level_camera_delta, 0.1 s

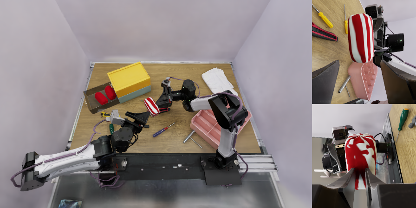R 0 673 386, -99 -1 -16, -3 100 9, 16. L -58 656 306, 30 20 93, 37 -92 7, 72. Camera 854, 0 87 50, 100 0 0

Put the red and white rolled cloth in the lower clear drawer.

R488489507503504504484 L500500500500500500499
